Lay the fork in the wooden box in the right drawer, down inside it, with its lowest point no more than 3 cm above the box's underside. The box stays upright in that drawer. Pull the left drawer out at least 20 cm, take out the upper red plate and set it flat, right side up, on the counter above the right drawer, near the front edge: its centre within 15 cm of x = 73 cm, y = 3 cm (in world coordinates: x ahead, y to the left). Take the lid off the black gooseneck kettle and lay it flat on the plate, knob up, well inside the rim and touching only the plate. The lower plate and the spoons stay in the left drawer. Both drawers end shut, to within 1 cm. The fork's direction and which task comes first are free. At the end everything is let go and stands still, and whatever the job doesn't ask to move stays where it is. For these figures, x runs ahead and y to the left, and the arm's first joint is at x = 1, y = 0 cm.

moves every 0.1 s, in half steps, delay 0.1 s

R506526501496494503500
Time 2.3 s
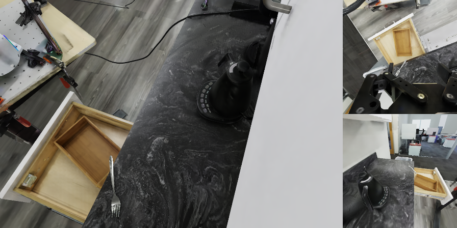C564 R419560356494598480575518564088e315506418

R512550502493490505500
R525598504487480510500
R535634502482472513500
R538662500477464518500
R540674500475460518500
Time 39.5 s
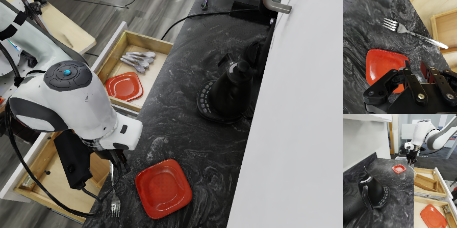C564 R465655285507598481454520586029e379522342

R471496486528640487500
R471500486523640490506
R474506488521640495506
R476510490518634497508
R478512491518630499500
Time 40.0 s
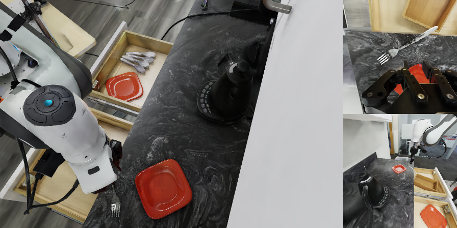C564 R459655280503599490541508591036e379523341

R483512493516616499505
R485512492516604499500
R489510496514588500500
R492510499512574502500
R495508505511556502500
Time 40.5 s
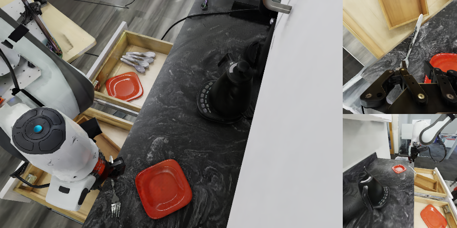C564 R455657275501600495590501544041e381524342

R498506511511544502500
R500504514510528500500
R502502514508516501500
R503500516508510501500
R503500516506506501500
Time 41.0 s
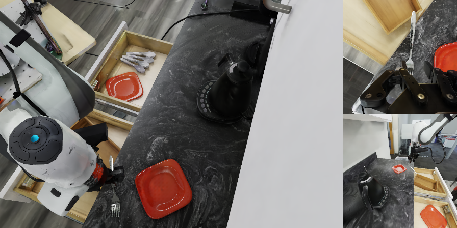C564 R454658274501600497597500525041e382525341

R503500516507504503500
R503500516507504503500
R502500514506504501500
R501500508
hold
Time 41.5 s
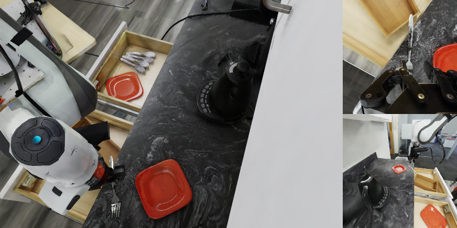C564 R455658276500600499597500522041e383525342

hold
hold
hold
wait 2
R500528502
R500554502500496500500
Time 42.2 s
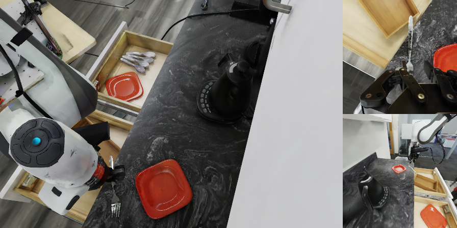C564 R454658276500600500598500522041e383526342

R500578502500496500495
R504592497498494498495
R505584493495496497492
R506574489495496497500
R508552489495496497491
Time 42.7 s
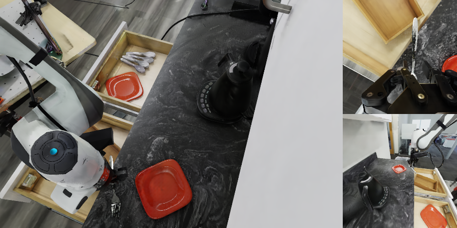C564 R453672278499600503598501522034e386532338

R508536487495496497495
R508518487493496497495
R508508489493496497500
R500500500500500500500
hold
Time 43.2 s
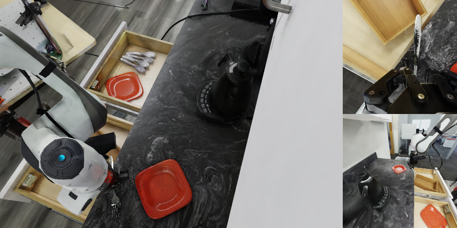C564 R453677278499600503597501522027e388536336

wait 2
R500500502500500500473
R498500502500500500473
R498500502500500500476
R498500502500500500486
R498500502500500500493
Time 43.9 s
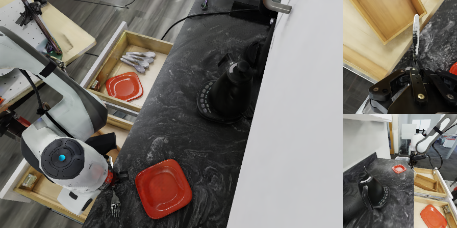C564 R453677278499600503597501522007e388535337

R498500502500500500493
R498474502498500500493
R498450502498498498493
R486426514496492499493
R473406531496484499493
R450418557496472499493
R434436578498462500493
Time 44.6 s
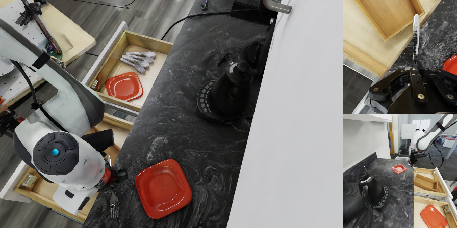C564 R453670278500600501597500526007e386531339

R436458569498466500493
R432472568496464499493
R430480568495460497493
R439482559495464497493
R435484563495462495493
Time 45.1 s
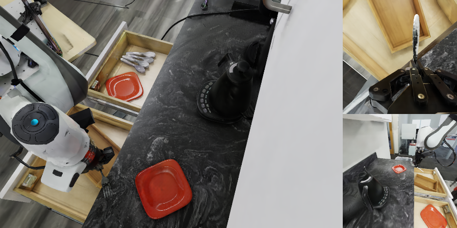C564 R444666290498600503589500545007e380521344

R434486565493458495493
R444486556493464495493
R443496558493466497493
R443504560493464495493
R449506551493468495493
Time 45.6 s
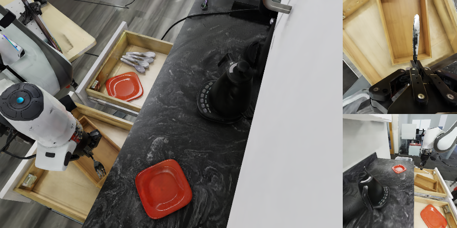C564 R434667301498600503578500562007e376516348

R453516548495474495493
R458520541495480495493
R465522536495484495493
R471522531495486495493
R477518522493488495493
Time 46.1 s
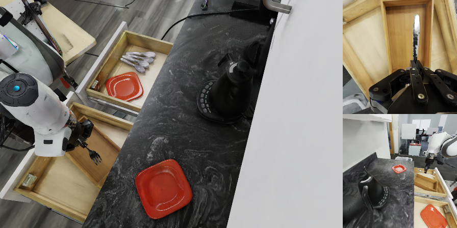C564 R426673310498600503571499571007e375515348

R484516515493490495493
R487516510495490495493
R493514509495492495493
R495512509495492495493
R495512507495492497493
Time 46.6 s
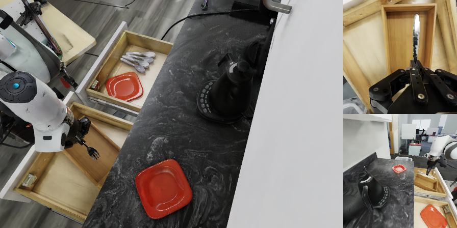C564 R423677313498600503568499573007e375516347

R495512507495492497493
R497510507495492495493
R499506504495492495493
R501502504495494495493
R502498502495494495493
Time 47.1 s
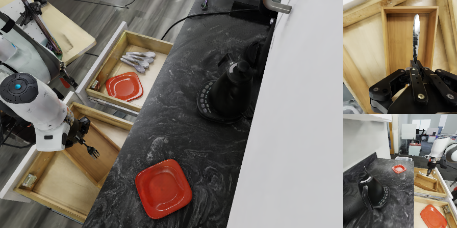C564 R422679314498600503567499574007e376517346

R504496499493494495493
R504496499495494495493
R504496499495494497493
R502496502
R500496500
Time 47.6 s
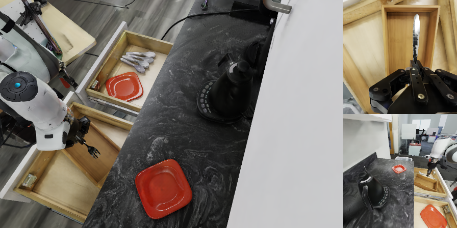C564 R422679314499600501566500576007e377517346

R500496500
R500496500
R500496500
R500496500
R500496500
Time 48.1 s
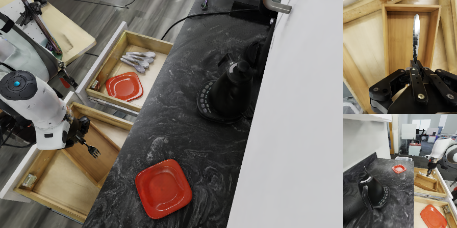C564 R422679314500600501565500576007e377517346

R500496500
R500496500
hold
hold
hold
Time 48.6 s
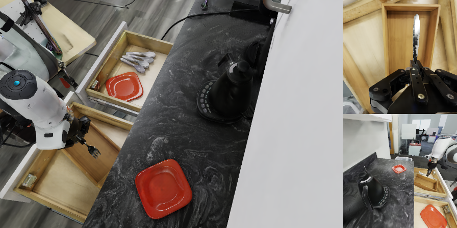C564 R422679314500600500565500576007e377517347

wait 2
R496524501
R494548503
R494578503
R499602504
R504590501
R509588494
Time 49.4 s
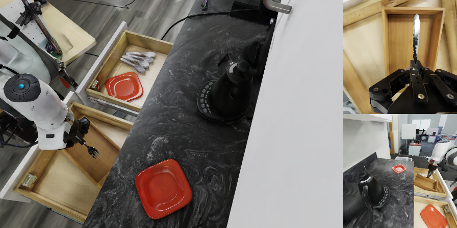C564 R419686316499600500565501576007e380521345

R515584490
R516590487
R516592487
R515588490
R515580490
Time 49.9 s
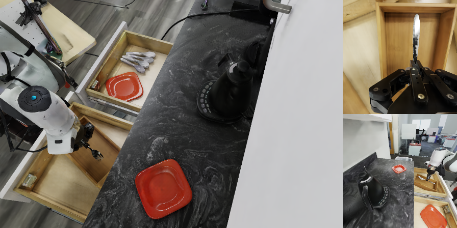C564 R419698316499600501565500576007e387531340

R513570490
R513562490
R513554490
R513548490
R511544492
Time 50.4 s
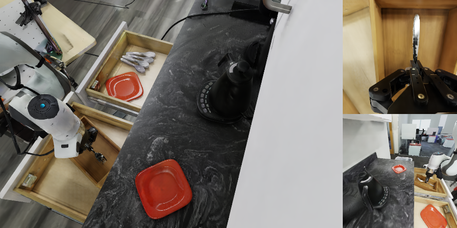C564 R419706316499600501565500576007e391539338

R511544492
R509544492
R509538492
R509532494
R509528494
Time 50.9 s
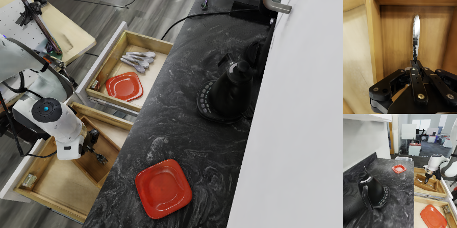C564 R420709316499600501565500576007e393542337

R509524494
R509522494
R507522495
R505520495
R504516497
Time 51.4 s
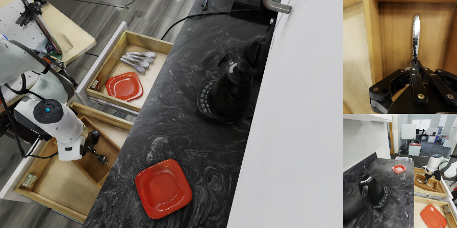C564 R420711315499600501565500576007e393543336

R502510498
R502506500
R502502500500500498517
R500502500500500498517
R500502500500500498517
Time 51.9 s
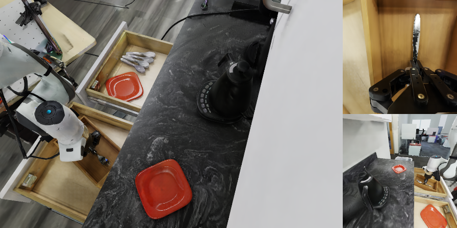C564 R421713315500600500565500576012e394545336

R498500500500500500508
R498496500
R498496500
R498496500
R498496500
R498496500
R498496500
R498496500
R498496500
R498496500
R498496500
R498496500
R498496500
R498496502
R498496502
R498496502
R498496502
R496498503
R497498505
R497498505
R497500505
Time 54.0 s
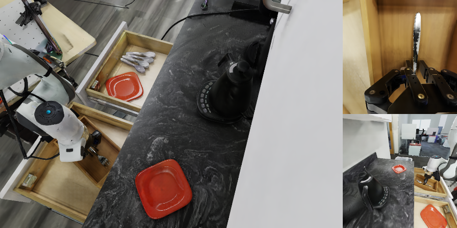C564 R421713315500600500565500576024e394545335

R498500502
hold
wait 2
R498472500
R496444501
R492396503
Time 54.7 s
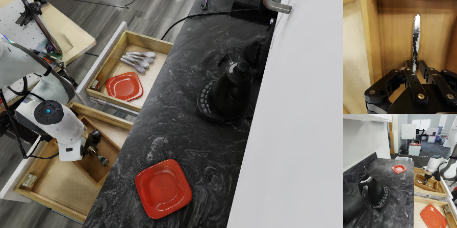C564 R421712315500600500565500576024e393543336

R487356506
R468338529502500502500
R448332551507498503500
R415364587514496512500
R392400611519492519500
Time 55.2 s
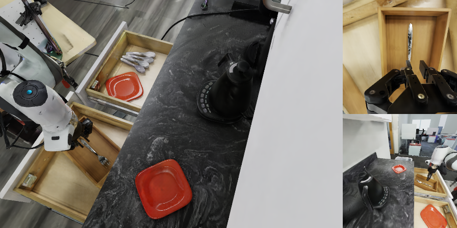C564 R417689319497600501565501576024e383524344

R382438624522492521500
R381462629522492521500
R385476628522492521500
R387482626522492521500
R398494620522490521505
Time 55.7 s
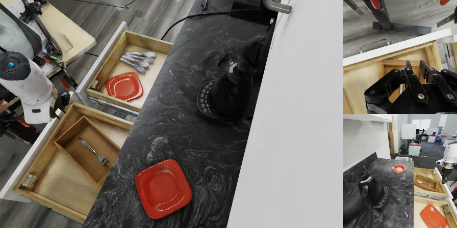C564 R395680344481597516561499580024e372511353

R407504614521490519505
R440536591516494512505
R471564570509498505500
R505594544
R525616530
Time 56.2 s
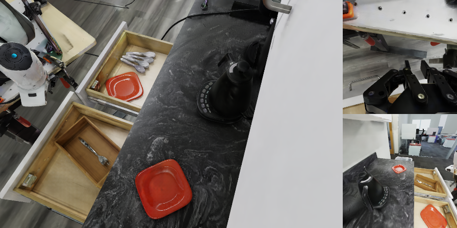C564 R378682364468591525557497582030e374512354

R542604524
R556586519
R567560515
R573540514
R580526517
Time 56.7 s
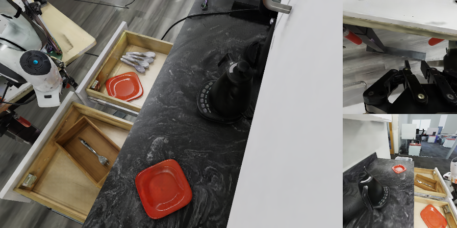C564 R382694370467591526556497583030e388524349

R580520519
R577516514497502494500
R576516508497502494500
R583516497494502489500
R589516488494502487500
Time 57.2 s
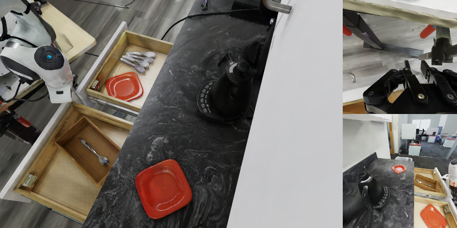C564 R390695373468592524555497584030e390525351

R594516481491502483500
R603516475491502479500
R624514466487500472500
R649514456482498464500
R673512444479494457500
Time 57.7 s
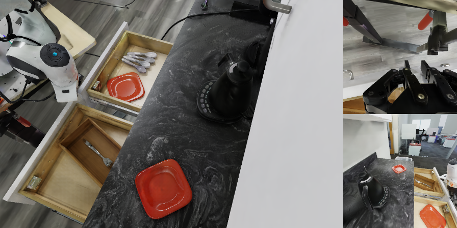C564 R396695372472593521553497585030e392525353

R696512436476492451500
R712510431473492448500
R721508428473492444500
R721508428475492443500
R718506430475490445500
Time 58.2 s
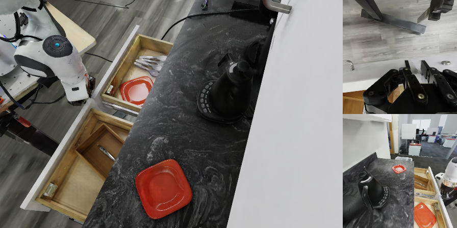C564 R415696364489599508547498588030e397526361

R710506433477490447500
R702506437478490449500
R697506438478490449500
R693506438478490449500
R685504442478488451500
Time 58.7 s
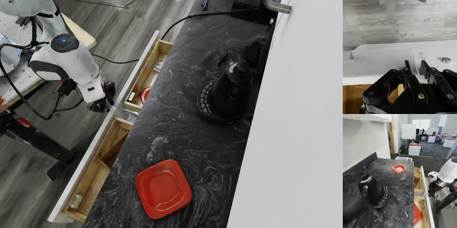C564 R440696355513599495541499591030e404532369

R675504445480488453500
R657502454483490460500
R638502461488492465500
R622502466489494471500
R610504468492496473500
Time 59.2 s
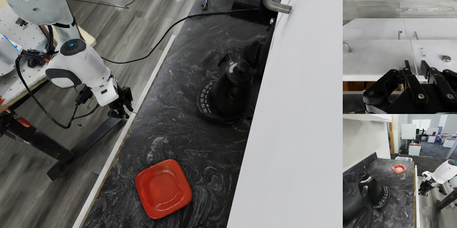C564 R460696347530594487537501593030e410539372

R603504471492496477500
R601504471495496481500
R601504471495496483500
R603504471495496485500
R589504475498498486500
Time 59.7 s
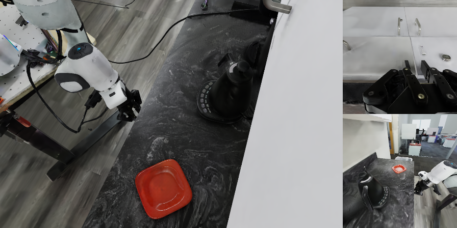C564 R469696344536592485537501593030e412543372

R578504479498498488500
R565504485498498488500
R565504485498498488500
R565504485498498488500
R565504485498498488500
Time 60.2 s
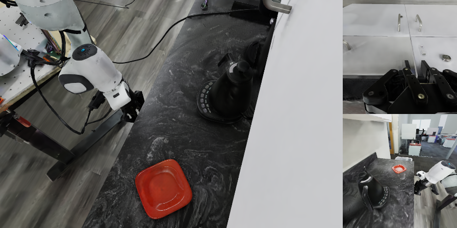C564 R471696343536592485536501593030e412543372

R565504485498498488500
R565504485500498488500
R536500494501498492500
R509496505501498496500
R472486517505498503500
R436474531508498509500
R434428531508496511500
R444384527508492511500
R477342518508490509500
R500316510505488507500
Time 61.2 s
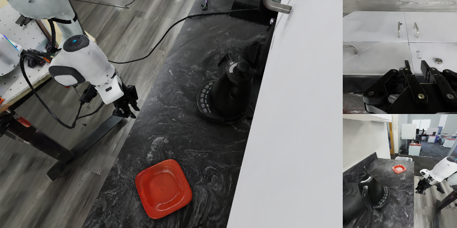C564 R465688346532594487536501593030e406534372

R525310502502484500500
R542312497501480492500
R560326494498476486500
R571340488495476485500
R583350485495476483500
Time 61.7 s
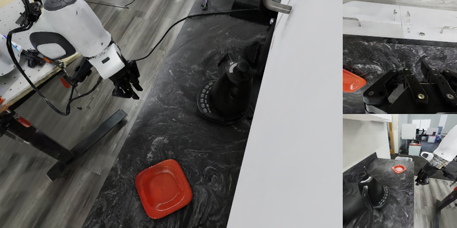C564 R473654348535593492527498596030e384511370

R597356484495476481500
R615360481495476479500
R626364479496478476500
R645378485496478474500
R660390486498478474500
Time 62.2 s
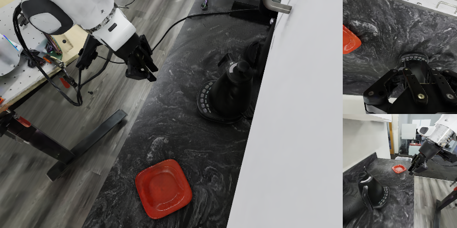C564 R490628347547588494512500599030e372506367

R677414492501478469517
R693436493505480467517
R699468492506482465527
R706488493506482465517
R683504489505486467515
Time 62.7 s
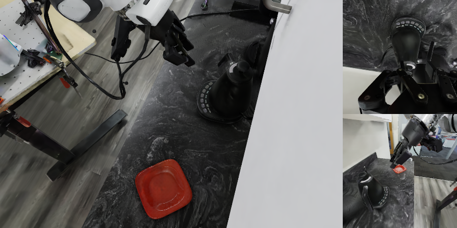C564 R516612349561579500499501600054e378511361

R660510484503488471506
R614510477502494477505
R577504473501498482500
R550500470500500486500
R536496472498502488500
